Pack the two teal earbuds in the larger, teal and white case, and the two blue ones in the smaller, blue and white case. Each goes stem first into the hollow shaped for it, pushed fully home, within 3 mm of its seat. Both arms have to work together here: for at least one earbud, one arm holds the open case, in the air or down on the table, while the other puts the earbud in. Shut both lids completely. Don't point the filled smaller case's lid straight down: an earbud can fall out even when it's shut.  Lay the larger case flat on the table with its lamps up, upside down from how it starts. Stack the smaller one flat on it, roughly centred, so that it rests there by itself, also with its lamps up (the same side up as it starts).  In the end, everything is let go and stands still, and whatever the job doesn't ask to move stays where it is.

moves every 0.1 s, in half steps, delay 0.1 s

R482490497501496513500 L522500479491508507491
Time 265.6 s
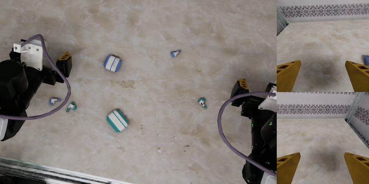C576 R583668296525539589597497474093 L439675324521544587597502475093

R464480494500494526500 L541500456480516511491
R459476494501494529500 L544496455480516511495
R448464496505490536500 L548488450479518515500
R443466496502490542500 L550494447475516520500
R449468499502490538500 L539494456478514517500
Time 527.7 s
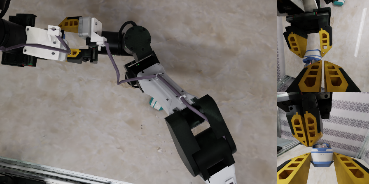C576 R453643316401483500504482598044 L451640310534592519487524404000

hold
hold
hold
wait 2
L491492494498500499514
L484484491498500499514
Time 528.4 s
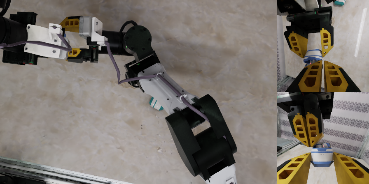C576 R453643317401483501504482598044 L451640310534592519487524404002

L473476498493500484509
L464472503490502470500
L470484501487506458500
L485496494484512448500
L502506490486516445500
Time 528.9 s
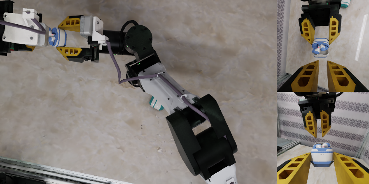C576 R453643317401483501504482598044 L443636315543588520494525403013

L508510490485516440500
L509514489485516440500
L509518489486516438500
L511524489486514443500
L516524487488512450500
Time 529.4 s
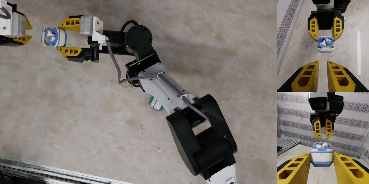C576 R453643317401483501504482598044 L440639319568572514497522403013

L519522486489510457500
L522516483492508467500
L522512483494506476500
L521510485494504483500
L522512489495502485500
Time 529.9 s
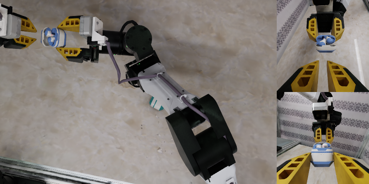C576 R453643317401483501504482598044 L441644319579561509496520402013

L523516490494502487500
L522520489494500487500
L522514487492500488500
L519508486492500488500
L517502485492500488500
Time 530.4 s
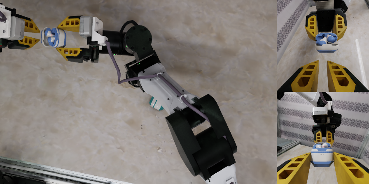C576 R453643317401483501504482598044 L442646320579560509496521402013

L515502484492500488500
L516504483492502488500
L516504483489502489500
L513502484493502491500
L509500489494500493500
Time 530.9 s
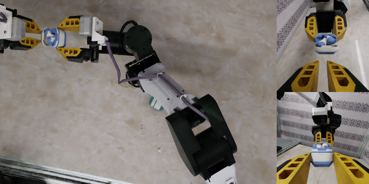C576 R453643317401483501504482598044 L443647320581558509496520402013

L506500491495500496500
L501496496
L501496498
hold
hold
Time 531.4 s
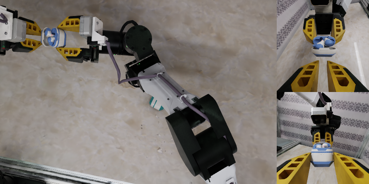C576 R453643317401483501504482598044 L444647319583556507496518402013

L504494495497498507500
L507488492497498514500
L509484493498498514500
L506478496501498513500
L496470499504496510500
L491464501507498509500
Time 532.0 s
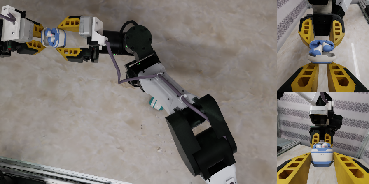C576 R453643317401483501504482598044 L447648317582558504496513401013

L491458501509498510500
L492458499510498508500
L493458495510498508500
L494456493508498507500
L493460495510500508500
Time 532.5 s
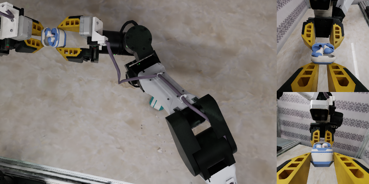C576 R453643317401483501504482598044 L447645317581558505497513401013

L494466498510500508500
L494472498508500507500
L494474498508500507500
L494474498510500508500
L494474500510500508500
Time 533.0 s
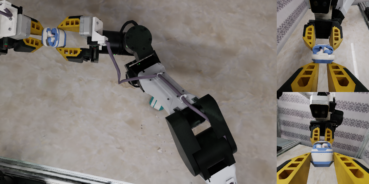C576 R453643317401483501504482598044 L447643317581559505497513401013

L494478498509500506500
L496484499505500504500
L496496499
hold
L499504502
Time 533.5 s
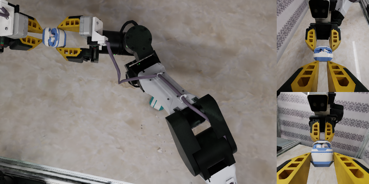C576 R453643317401483501504482598044 L446640317579561507496516401013

L499504502
L499504502
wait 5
L502498501
L504496501
L506492500
L509488499
L507490499
L505492498
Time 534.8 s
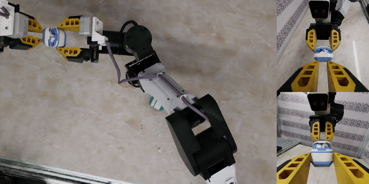C576 R453643317401483501504482598044 L446639317579561507496517402013

L503494497
L503494497
L503494497
L503496497
L503496499
hold
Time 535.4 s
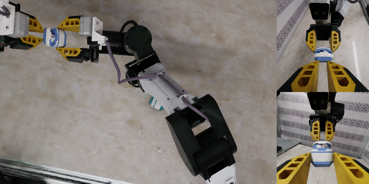C576 R453643317401483501504482598044 L447639317579561507496516401013

hold
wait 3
L503496499
L505494498
L507492499
L510492497
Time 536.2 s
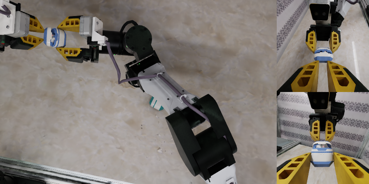C576 R453643317401483501504482598044 L447639317579561507496515401013

L507492499
L502494501
L499496502
L499496502
L499496502
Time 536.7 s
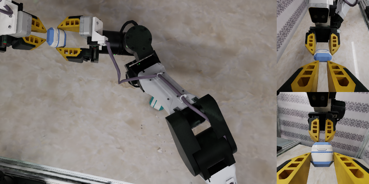C576 R453643317401483501504482598044 L449638316579561506496515401013

L499498502
hold
hold
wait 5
L487478499502498494509
L474456494502498490509
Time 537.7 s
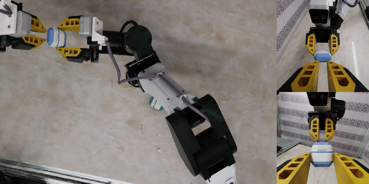C576 R453643317401483501504482598044 L449637316579561506496515401015

R522514487499512493490 L482454491494488489505
R545526473496522488490 L493462486486480488500
R561524466497530486490 L506478479477478488500
R570480472508536490490 L511494483472472489500
R572452477516540493490 L512506492470470490500
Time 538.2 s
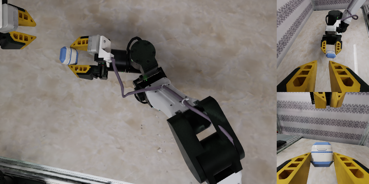C576 R458657310401494508508492599044 L446630315579559513506514401021

R574454482517540494490 L514512497471470491500
R556456499517532496490 L517510500471466492500
R536456512517522500490 L518512503468460494500
R521452517516514502490 L517512505465456495500
R517452511514510503490 L515514506465452497500
